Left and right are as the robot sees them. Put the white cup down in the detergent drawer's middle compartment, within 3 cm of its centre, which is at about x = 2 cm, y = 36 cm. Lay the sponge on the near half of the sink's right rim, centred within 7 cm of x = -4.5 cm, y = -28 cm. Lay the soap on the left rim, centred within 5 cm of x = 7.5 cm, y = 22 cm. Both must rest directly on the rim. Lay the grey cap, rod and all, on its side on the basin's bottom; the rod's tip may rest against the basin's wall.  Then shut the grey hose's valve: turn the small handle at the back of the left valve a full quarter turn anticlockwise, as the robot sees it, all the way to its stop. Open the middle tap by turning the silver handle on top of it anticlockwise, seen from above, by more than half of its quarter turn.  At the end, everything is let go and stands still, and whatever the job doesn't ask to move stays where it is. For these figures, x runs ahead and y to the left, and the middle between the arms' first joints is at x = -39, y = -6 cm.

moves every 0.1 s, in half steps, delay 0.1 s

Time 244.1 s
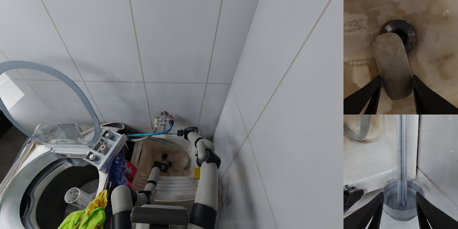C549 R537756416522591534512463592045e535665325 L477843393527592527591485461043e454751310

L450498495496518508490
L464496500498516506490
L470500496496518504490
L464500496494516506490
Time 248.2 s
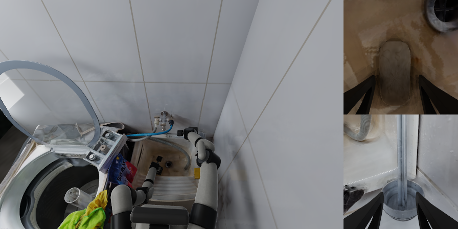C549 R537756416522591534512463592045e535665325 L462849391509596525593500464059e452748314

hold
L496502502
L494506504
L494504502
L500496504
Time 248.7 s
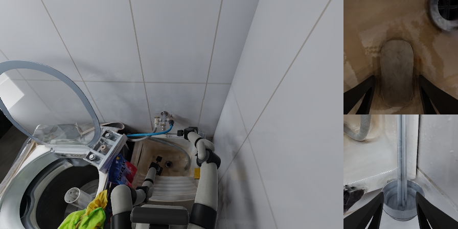C549 R537756416522591534512463592045e535665325 L461850391509596525593501464059e452747314

hold
hold
L502502496
hold
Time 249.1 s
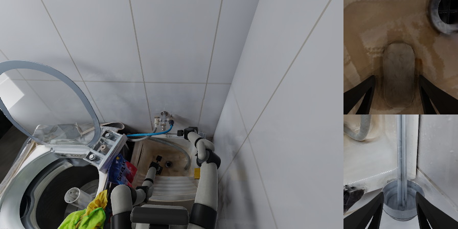C549 R537756416522591534512463592045e535665325 L461849392509596526593501464059e452747315

hold
hold
hold
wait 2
L500500502500500500471
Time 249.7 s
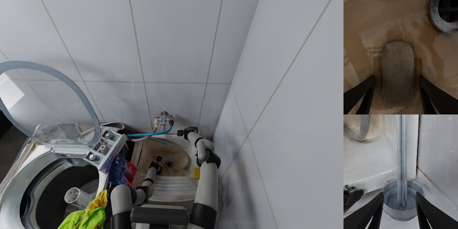C549 R537756416522591534512463592045e535665325 L461849391509596525593501464059e452747315

L500500502500500502471
L500500502500500500484
L500500502500500500490
L498500502500500500490
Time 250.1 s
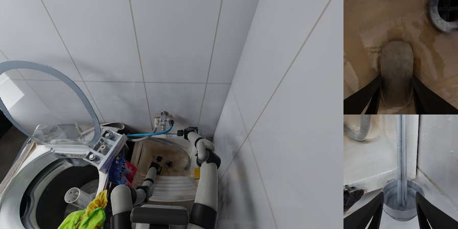C549 R537756416522591534512463592045e535665325 L461849391508596525593502464041e452747315

L500500502500500500490
hold
hold
L500494504
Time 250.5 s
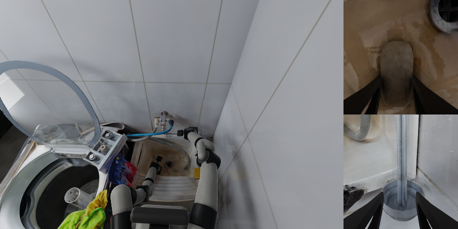C549 R537756416522591534512463592045e535665325 L461849391508596525593502464041e452747315

L502488506
L504478508
L511470511
L517464509
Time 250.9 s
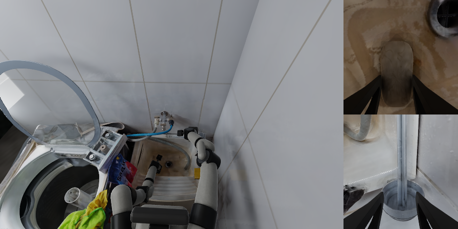C549 R537756416522591534512463592045e535665325 L461846393507596526593503464041e452747314

L518458505
L514474501
L506494498
L502506492
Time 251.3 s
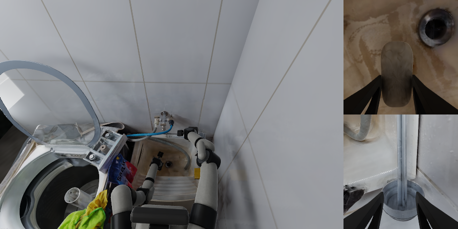C549 R537756416522591534512463592045e535665325 L464839396507596527593503464041e452749312

L502504494
L502504494
L502502496
hold
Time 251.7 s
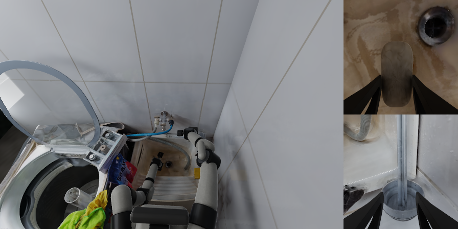C549 R537756416522591534512463592045e535665325 L464839395508596526593503464041e452749312

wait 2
L530472500500504492490
L558444503499508486490
L571424510503512484490
L567418512503512484490
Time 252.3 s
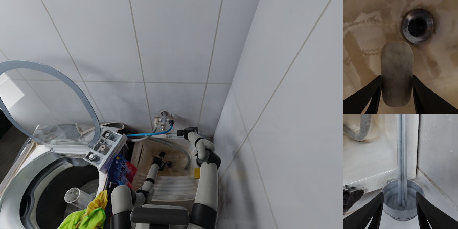C549 R537756416522591534512463592045e535665325 L472833394515596523592495460041e451750310

L558424505503510486490
L558426501503510486490
L560422505501510484490
L561420509501512484490
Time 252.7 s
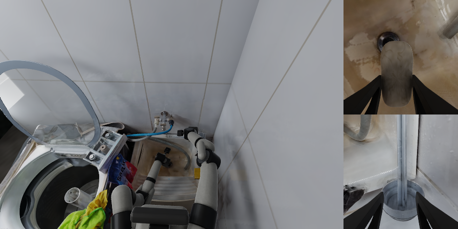C549 R537756416522591534512463592045e535665325 L485818394527594522587485454041e450750309

L557414519503510486490
L559408523503510486490
L559408515499510486490
L557404511499510486490
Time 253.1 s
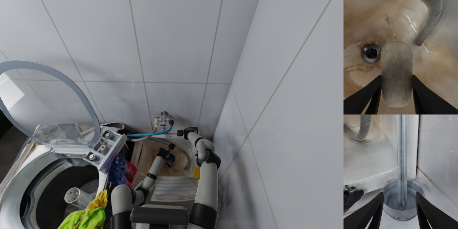C549 R537756416522591534512463592045e535665325 L496804395538591518582476448041e450748313

L535436510502506492490
L513472509
L504494502
L502498500
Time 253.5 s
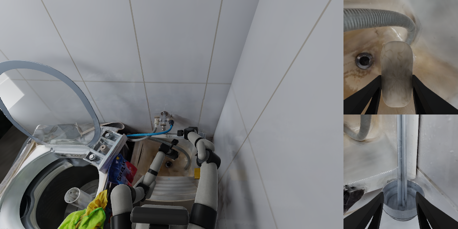C549 R537756416522591534512463592045e535665325 L502793397543589517579472445041e451744317

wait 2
Le477490511
Le453476525
L487498511504498506490e444464533
L479500513504496508490e444456535
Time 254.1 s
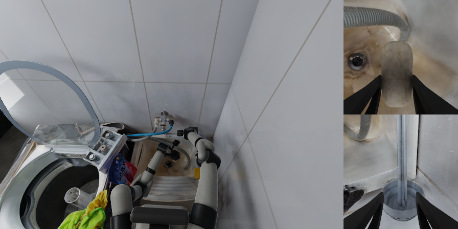C549 R537756416522591534512463592045e535665325 L505793394546587515577468445041e446742319

L477504513504496508490e444448537
L463506520505494512490e444438539
L447510529505490516490e446428541
L453510527505490514490e450418543
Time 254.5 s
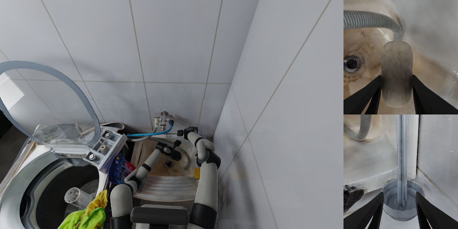C549 R537756416522591534512463592045e535665325 L507792394548587514575468443041e439735324

L473508511500492508490e454402545
L480508505500494504490e459382552
L472504510500492506490e463364556
L463506516500488506490e471346558
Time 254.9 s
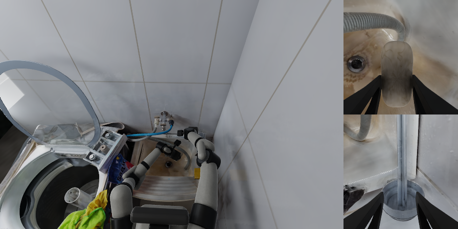C549 R537756416522591534512463592045e535665325 L508792394547587514575469441041e437730327

L455508516500486508490e481330557
L445510521501484510490e495316556
L435510528501480510490e511304553
L426510534501478512490e527294551
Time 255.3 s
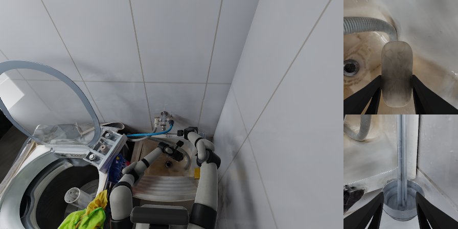C549 R537756416522591534512463592045e535665325 L512792392549586511571468438041e437723331

L414512541503474512490e547284546
L405510549503472514490e566278538
L395508560505468514490e586274529
L386506570509466516490e595278523
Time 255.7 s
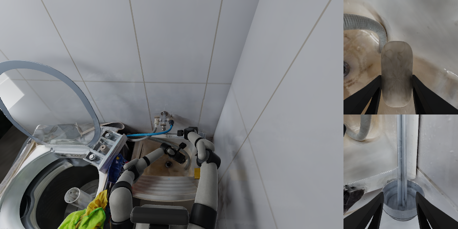C549 R537756416522591534512463592045e535665325 L517792387551586506567464435041e438717333

L374504585511462517490e589290519
L363504598513460519490e585302515
L354500610517456521490e579314512
L346496622519454521490e573324508
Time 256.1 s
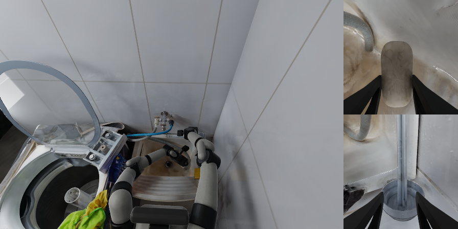C549 R537756416522591534512463592045e535665325 L521794380553585499564460434041e441711335

L341494635521452523490e566334506
L336490645525452523490e560344505
L334486653527450523490e554354503
L334482661529450522490e548366501
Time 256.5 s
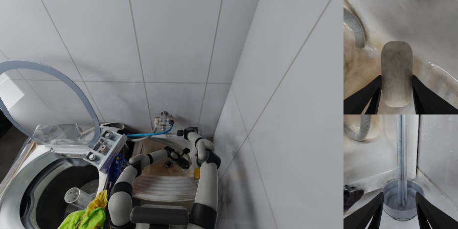C549 R537756416522591534512463592045e535665325 L522796376553585495563457435041e444706336

L337478667531450522490e544376500
L339474669531450522490e538386498
L343470671533452520490e532396498
L349468670533452520490e526404497
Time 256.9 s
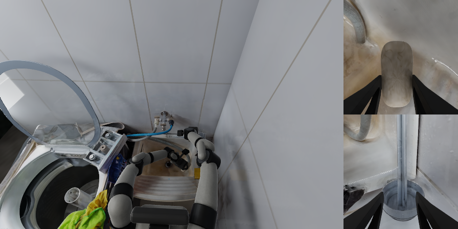C549 R537756416522591534512463592045e535665325 L520797375552586494564457436041e447701336

L357464668533454518490e522414497
L365462662533456516490e516424497
L374462655531458516490
L384462645529460514490
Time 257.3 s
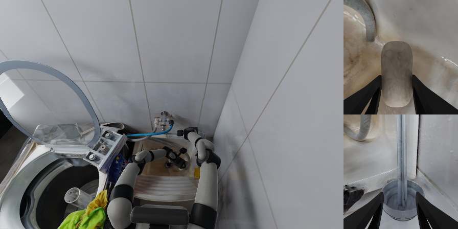C549 R537756416522591534512463592045e535665325 L515798380549587499567461437041e449697336

L400468618523464511490e506454496
L420480582515468509490e510462495
L432482576514470507490
L431474588518470507490
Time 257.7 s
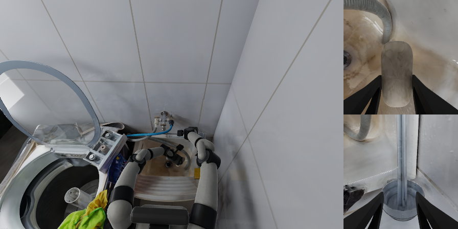C549 R537756416522591534512463592045e535665325 L511797385547588504570465438041e449693336

L427472592519468509490e496472498
L433484566511474509490e500480498
L470492532504484504490
L495494512502492500490
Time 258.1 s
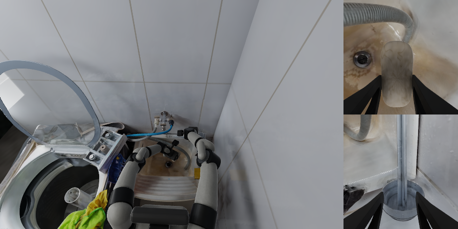C549 R537756416522591534512463592045e535665325 L502794395543589515578472444041e449690336

L496498506
L496498506
L496498504
L498498502
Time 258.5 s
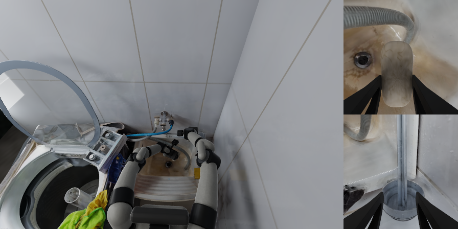C549 R537756416522591534512463592045e535665325 L502793396544589516579471445041e449690336

L494500502
hold
hold
hold
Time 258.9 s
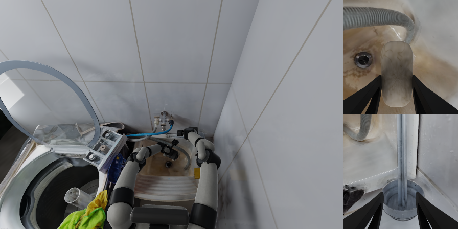C549 R537756416522591534512463592045e535665326 L502793396543589516579472445041e449689336

hold
R502512506 L472494498502498504490
R507524512 L442486493505496510490
R509532514 L420482494505494514490
R494526506 L444484501505496510490
R492524508 L450484499504496508490
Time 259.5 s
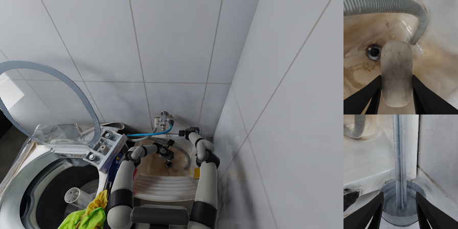C549 R540760418523591534513462592045e535669327 L491791395537591520582479447041e443685335

R499524514 L443482489502494508490e454478493
R503530514 L427480488503492512490e447474489
R498526506 L442486499505494510490
R494526506 L448482497504496508490
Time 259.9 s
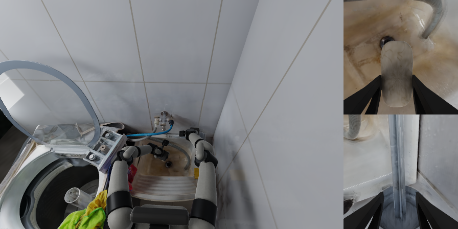C549 R541764420523591534513462592045e534673329 L480788394530592524586485451041e435680334

R497526510498496500500 L445482487502496508490
R501532512 L427478488503492512490
R498526506 L446480499504492508490
R494514500 L452478499502494506490
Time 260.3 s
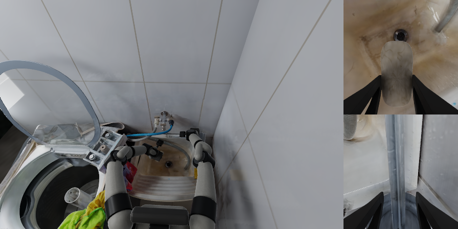C549 R542769422523591534512463592045e533678330 L468784392523594527588492453041e429675331

R492502500 L446476493500494508490
R494498502 L428474494501492512490
R494498502 L446480497500492508490
R494498502 L452480495498492506490
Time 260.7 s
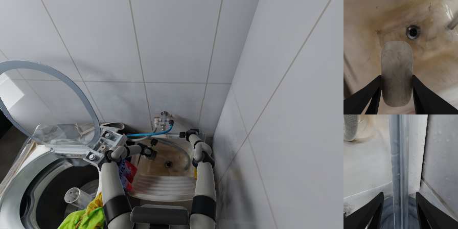C549 R542770422523591534512463592045e532679330 L457779392516594530591498458041e425670328

R496498502 L445478491498492508490
L428474494499490510490
L446480497498492508490
L452482497498492506490
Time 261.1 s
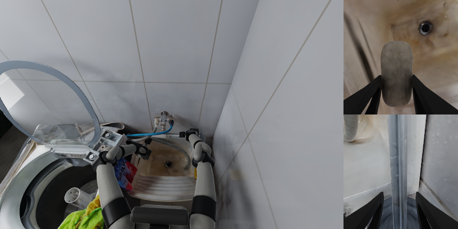C549 R541770423522591534511463592045e532679330 L446775391509595530593503463041e421666325

L444482493498488508490e475492483
L428480494499486510490e471492482
L448486497498488508490
L460496500498490508490
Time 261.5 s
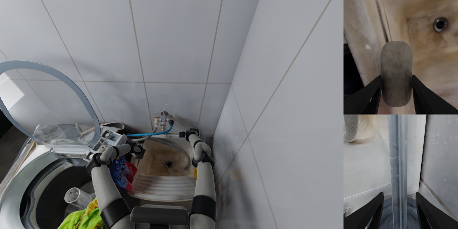C549 R541770423522591534511463592045e532679330 L434772390501595530596508471041e417664322

L462502504498490506490
L460504506498490506490
L466506502498490506490
L474508497496492504490
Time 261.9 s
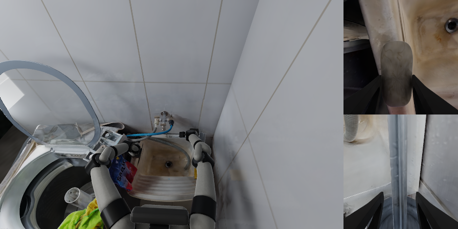C549 R541770423522591534511463592045e532679330 L428771391495595530597512477041e417664322

L480510497496496502490
L484512499
L490516499498498500490
L490516499
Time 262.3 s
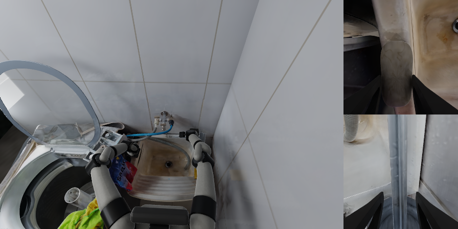C549 R541770423522591534511463592045e532679330 L424773391492595529597514481041e416665322

L490514499498498500490
L494510500
L498508500
L502506500
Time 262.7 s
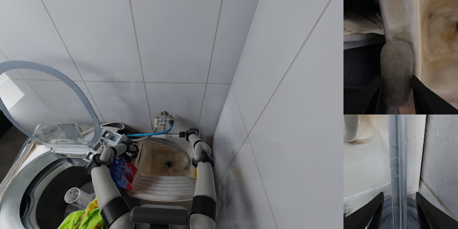C549 R541770423522591534511463592045e532679330 L421774391491596528597514482041e416667323

L502504500
L504502502
L504502502
hold
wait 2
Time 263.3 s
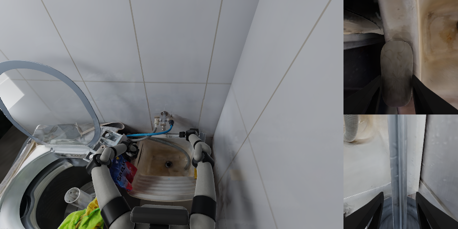C549 R541770423522591534511463592045e532679330 L421775391492596528597514482041e416667323

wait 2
L508500500
L514502499
L512502499
L506502498
hold
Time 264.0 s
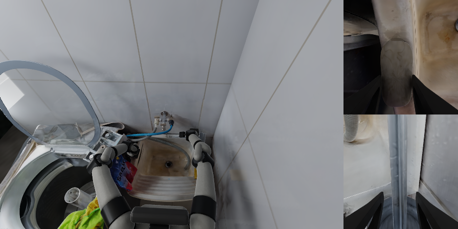C549 R541770423522591534511463592045e532679330 L423775391492596528597513481041e417667323

hold
hold
R500500500500500500463 L500498500500498502518
R500500500500500500463 L502500500498498500518
R500500500500500500477 L502500500500500500514
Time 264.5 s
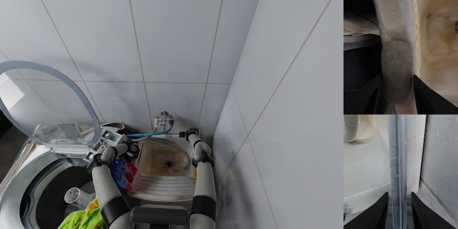C549 R541770423522591534511463592025e532679330 L423775391492596528597514482050e417667323

R500500500500500500490
R500500500500500500490 L496500498
R500500500500500500490
hold
L502492498
L506482496
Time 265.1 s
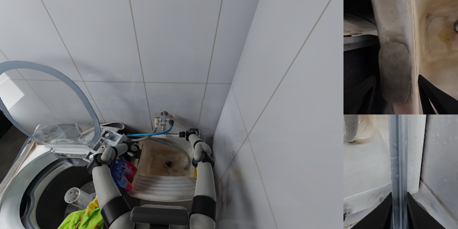C549 R541770423522591534511463592018e532679330 L424775391492596528597514482058e417667323

L516470493502508502500
L524460493506514504500
L541464482508526504500
L551470475508532502500
